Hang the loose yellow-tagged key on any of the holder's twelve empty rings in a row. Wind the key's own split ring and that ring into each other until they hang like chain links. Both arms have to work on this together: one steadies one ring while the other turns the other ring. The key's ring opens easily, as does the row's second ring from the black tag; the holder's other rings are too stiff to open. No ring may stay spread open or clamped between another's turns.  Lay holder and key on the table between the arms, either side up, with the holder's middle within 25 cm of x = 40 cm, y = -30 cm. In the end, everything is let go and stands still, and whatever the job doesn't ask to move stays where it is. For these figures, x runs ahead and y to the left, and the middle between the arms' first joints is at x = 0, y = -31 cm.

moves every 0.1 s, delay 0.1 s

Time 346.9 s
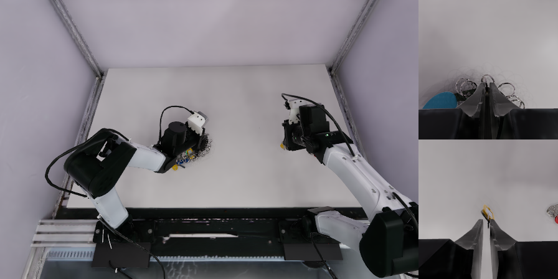C560 R562682352486576563598501521004 L490699370561539569575499434002

L500513501
L501510501
L501509502
L501511501
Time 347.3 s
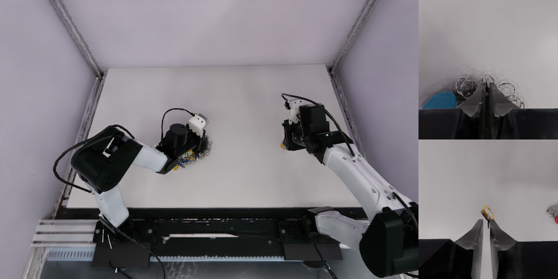C560 R562682352486576563598501521004 L490702370561539569575499434002

L501512501
L501511500
L500509500
L500508501
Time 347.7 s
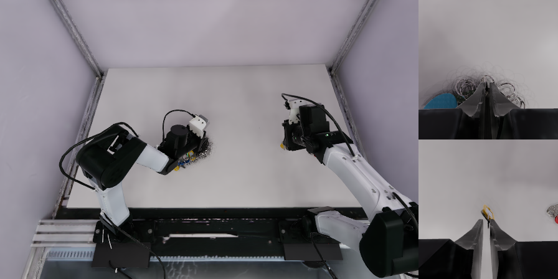C560 R562682352486576563598501521004 L490704370561539569575499434002

L500507500499500500514
L500506500499500500506
L500505500
L500506499
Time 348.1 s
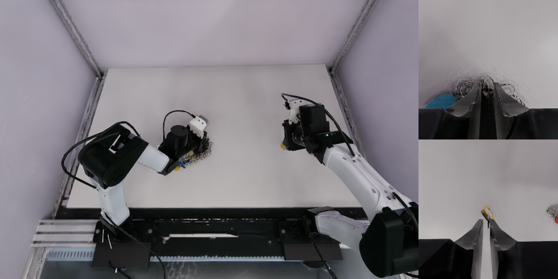C560 R562682352486576563598501521004 L491705371561538569575500434009

L499507499
L499507499
L499505499
L500502499
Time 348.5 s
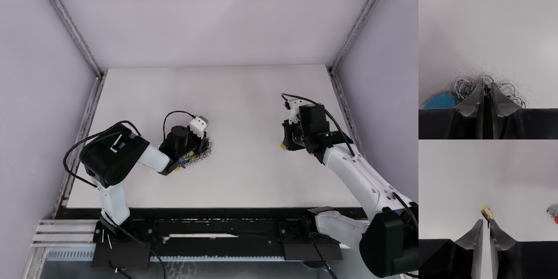C560 R562682352486576563598501521004 L491706370561539569575499434005

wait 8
L499501501
L498501501
L497501501
L496501502
L497503502
L498504501
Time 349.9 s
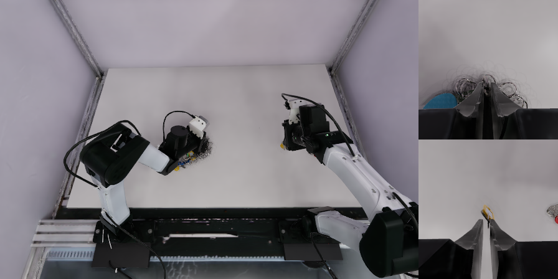C560 R562682352486576563598501521004 L490706371561539569575499434005

L499505501
L500504502
L500504502
L501505502
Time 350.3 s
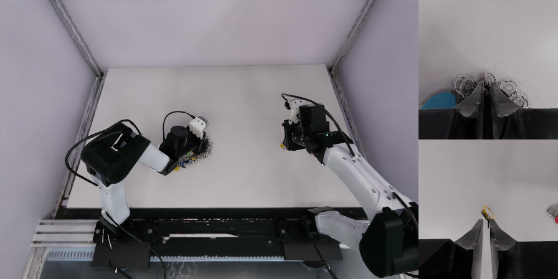C560 R562682352486576563598501521004 L490707371561539569575499434005

L501504501
L501504500
L501505499499500501508
L501505499499500501508
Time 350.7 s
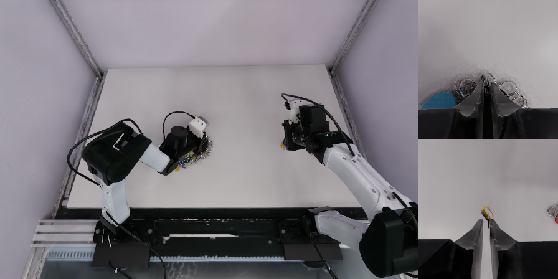C560 R562682352486576563598501521004 L490707371562538569575499434006

L501505499499500501510
L501504499499500501505
L502504499499500501507
L502504498499499501505
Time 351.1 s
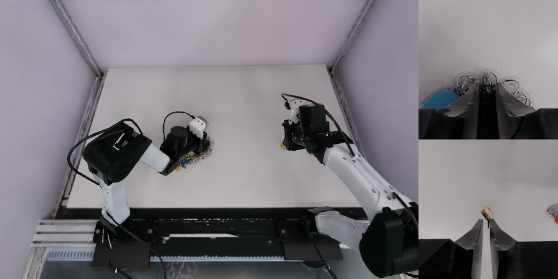C560 R562682352486576563598501521004 L490707371562538569575499434017

L502504498
L502504498
L501504499499500501496
L500504499499500501495
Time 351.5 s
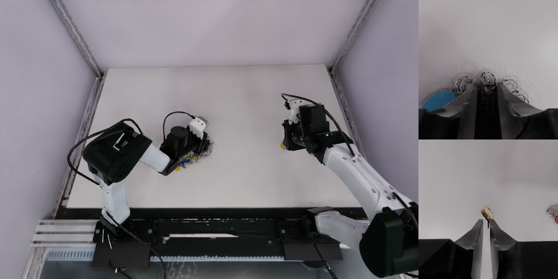C560 R562682352486576563598501521004 L490707371562538569575499434020

L499503499499500501492
L498503500499499501494
L497503500499499502493
L496502500
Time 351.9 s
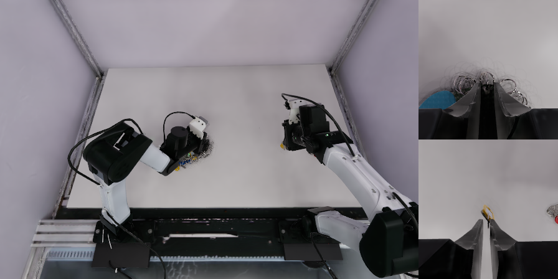C560 R562682352486576563598501521004 L491707371562538569575499434010

L496502500
L495502501
L495502500499500501494
L495502500499500501494
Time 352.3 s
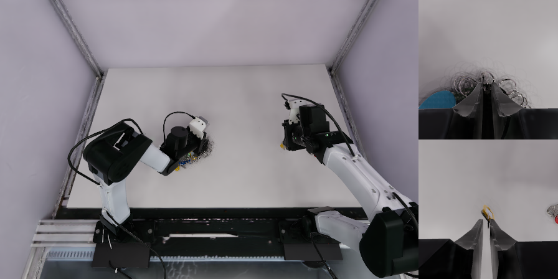C560 R562682352486576563598501521004 L491707371562538569575499434006

L496502500
L496502500
L496502499
L497503499
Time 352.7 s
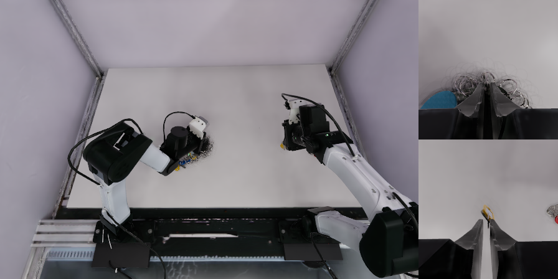C560 R562682352486576563598501521004 L491707371562538569575499434004

L497503499
L497503499
L498503499
L498503499
L497503499
L498502499
